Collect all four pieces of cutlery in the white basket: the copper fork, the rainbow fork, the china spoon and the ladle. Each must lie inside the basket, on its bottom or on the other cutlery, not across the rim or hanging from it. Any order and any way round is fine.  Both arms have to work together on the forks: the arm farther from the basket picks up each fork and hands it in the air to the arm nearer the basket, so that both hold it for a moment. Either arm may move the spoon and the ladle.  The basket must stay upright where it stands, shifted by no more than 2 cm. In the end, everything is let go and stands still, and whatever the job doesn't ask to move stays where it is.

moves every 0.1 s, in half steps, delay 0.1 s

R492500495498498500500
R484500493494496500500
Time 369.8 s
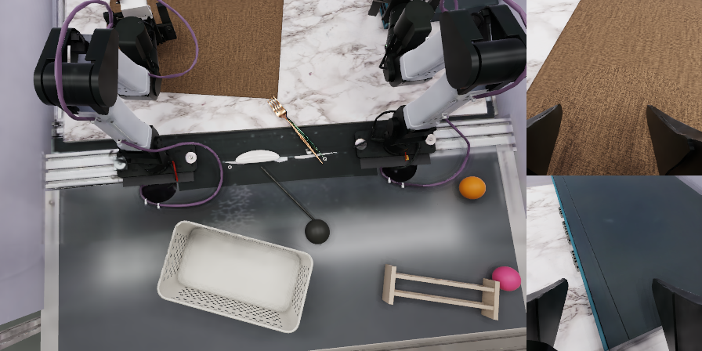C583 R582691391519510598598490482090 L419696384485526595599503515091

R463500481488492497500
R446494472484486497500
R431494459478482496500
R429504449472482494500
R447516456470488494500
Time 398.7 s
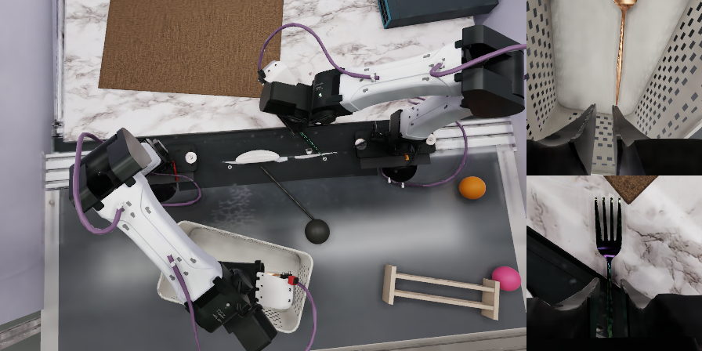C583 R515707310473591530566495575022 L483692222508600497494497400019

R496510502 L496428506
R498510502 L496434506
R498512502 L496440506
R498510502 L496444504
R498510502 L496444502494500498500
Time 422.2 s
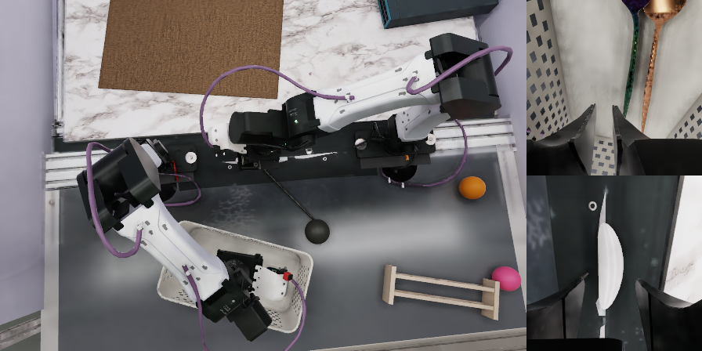C583 R494702288452588493480496598055 L482706228508599509483510402019

R490530499 L507402492492500495500
R490520501 L500394500494500496500
R490518501 L500378500492500495500
R492522501 L501370510490498493500
R496524502 L500374526491496491500
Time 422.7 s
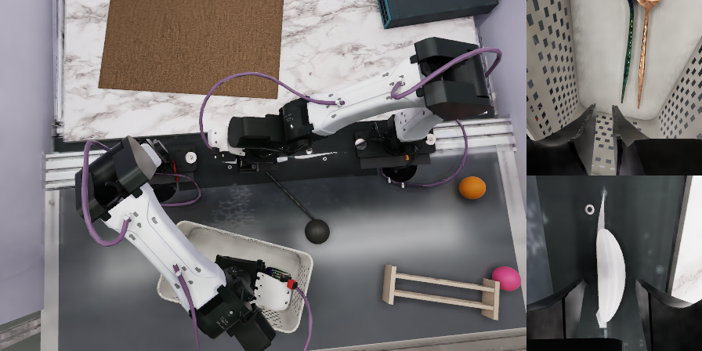C583 R493706288452588494482496598055 L484693226509599508483509402019

R496524502 L495388538493494491500
R496518502 L498400556491490487500
R494514502 L503406570487486481500
R496514502 L507412577485484479500
R498512502 L504420586486484475500
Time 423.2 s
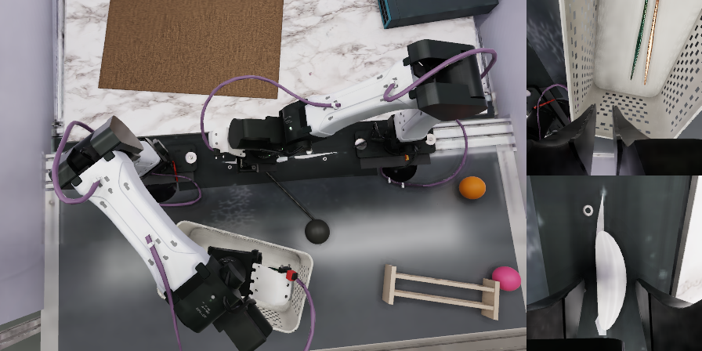C583 R493709288452588494482496598055 L483676233514599504488506401019

R498510502 L500432590488484475500
R498508502 L500442592490484475500
R498508502 L501456568491488481500
R498508502 L503454566491488479500
R500506502 L503456570490488477500
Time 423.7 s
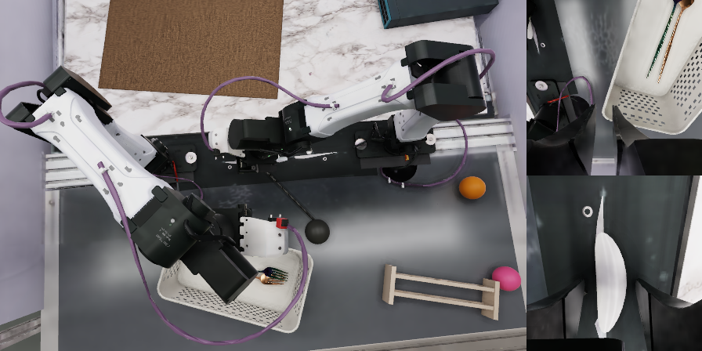C583 R493710288452588494482496598055 L483664248526597498500498400019

L500452582490486475500
L499456568492490477500
L497452566492492475500
L495458570494492477500
L496456582494486475500
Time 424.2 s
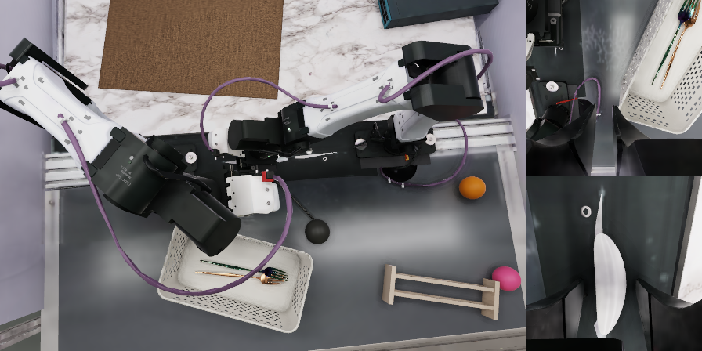C583 R493710288452588495482496598055 L482656260538593495510491401019

L495464566495490480500
L489466565497490480500
L485472569499490482500
L484472583499484482500
L486476561499492484500
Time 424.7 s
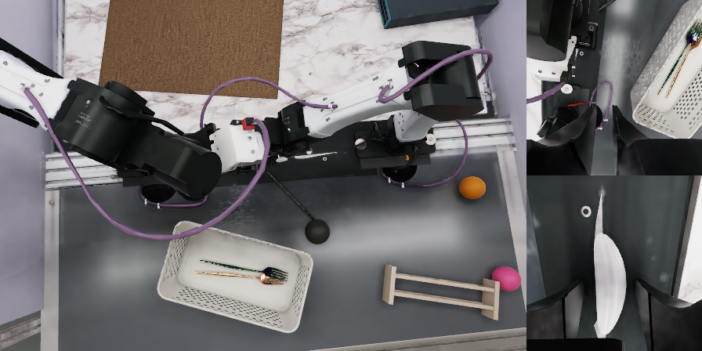C583 R493710288452588495482496598055 L480650275548588498522486403019

L480480557501492486500
L476490556503492490500
L473494570503484490500
L467502576503480492500
L461510571504480494500
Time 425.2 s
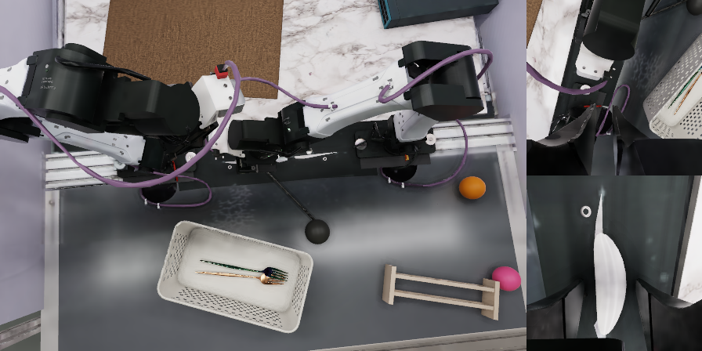C583 R493710288452588495482496598055 L475647291553585508537486408019

L468514558504486496500
L472526552502486502500
L474534550502486504500
L483532541502490504500
L487538539500492504500
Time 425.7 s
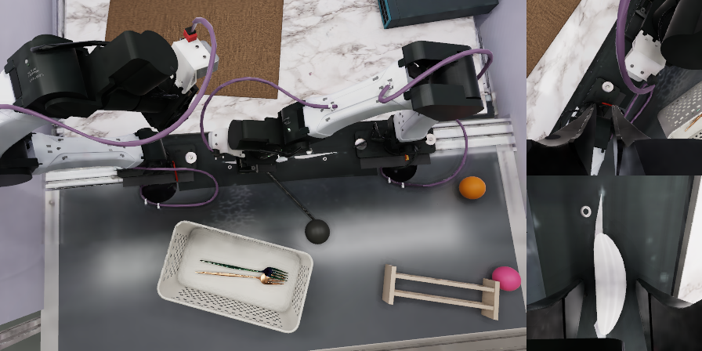C583 R493710288452588495482496598055 L464653305546587521558489419019

L493538536500492502500
L495540540498490502500
L502534534500492498500
L508524531502496494500
L512520527502500494500
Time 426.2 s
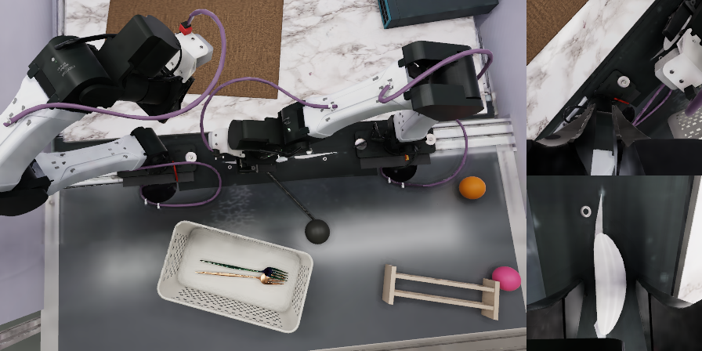C583 R493710288452588495482496598055 L457663310533592522569492428019

L514514525505500492500
L516510523505500492500
L517508521505502492500
L517508521505502492500
L515508521505500492500
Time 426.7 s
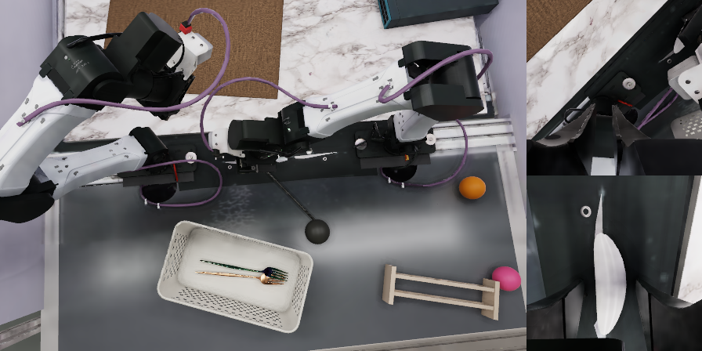C583 R493710288452588495482496598055 L455667313529593522573493432019

L515510521503500492500
L515506519505502492500
L517502517505504492500
L521498514505506490500
L521496514507506490500
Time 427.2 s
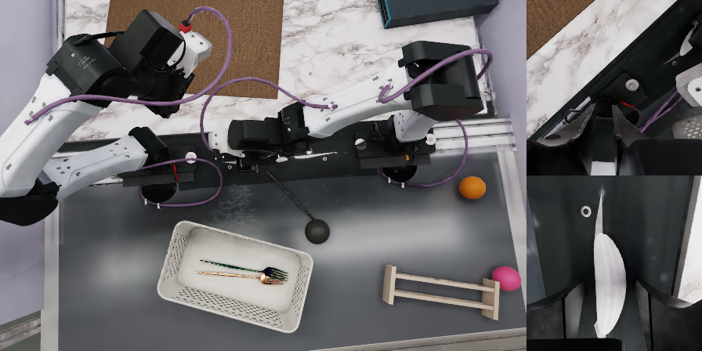C583 R493710288452588495482496598055 L454670314526594521575494434019

L519496513507506490500
L519496513507506490500
L517496511505506490500
L514496507503504492500
L508498505
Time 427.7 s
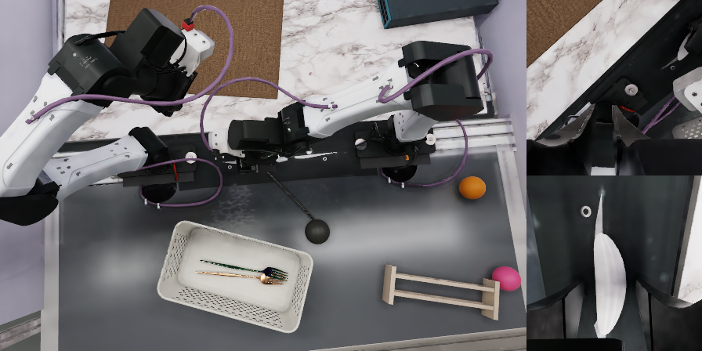C583 R493710288452588495482496598055 L456669315529593523573493432019

hold
hold
hold
hold
hold
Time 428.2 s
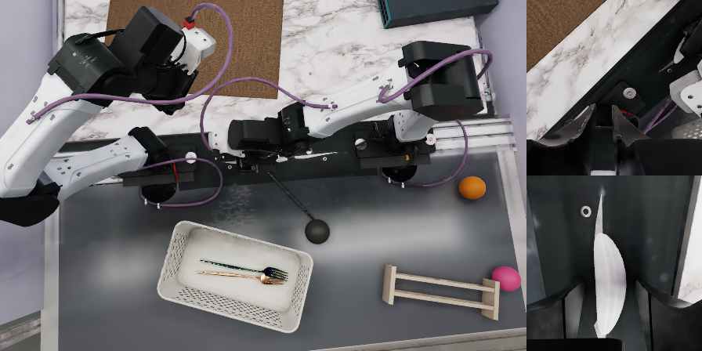C583 R493710288452588495482496598055 L457669316531592523572492432019

R500504500
R500506500
R500508500
R500510500
R500510500
R500510500
R500510500
R500510500
R500510498
R502510498
R504510498
R506510500
R506510500
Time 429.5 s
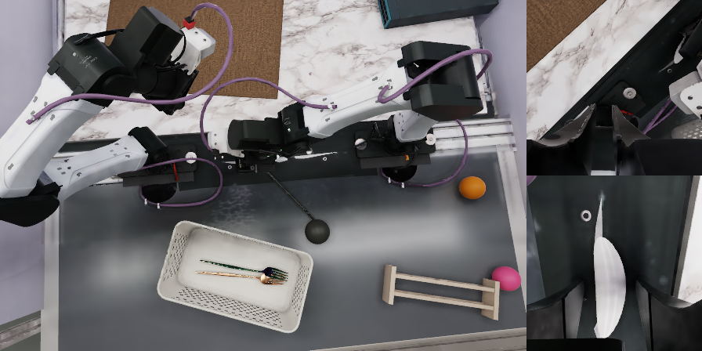C583 R492710288451587495482496598055 L457669316531592523572492432019

R506510500500500496460
R506510500500500496460
R508510501500500496460
R510508501500500494470
R510508501500500494470
